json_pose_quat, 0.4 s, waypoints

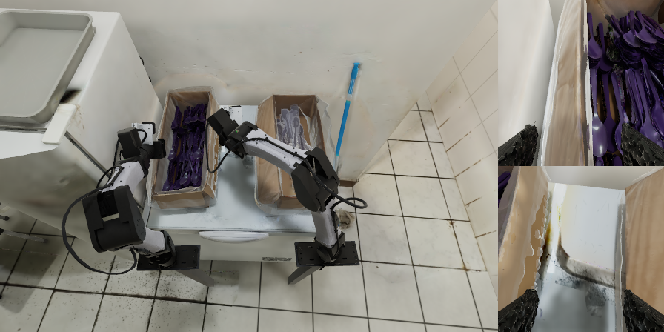R 412 34 224, 70 1 -72, 4 -100 2, 66. L 398 339 187, 78 0 -63, -1 -100 0, 63. Camera -164 -18 1021, 48 1 -88, -2 -100 -2
{"right": {"position": [0.412, 0.034, 0.224], "rotation": [0.001, 0.926, 0.022, 0.377], "gripper": 0.066}, "left": {"position": [0.398, 0.339, 0.187], "rotation": [0.000, 0.902, -0.004, 0.431], "gripper": 0.063}}

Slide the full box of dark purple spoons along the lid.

{"right": {"position": [0.447, 0.137, 0.188], "rotation": [-0.016, 0.873, -0.023, 0.487], "gripper": 0.060}, "left": {"position": [0.406, 0.338, 0.193], "rotation": [0.009, 0.891, -0.012, 0.454], "gripper": 0.062}}
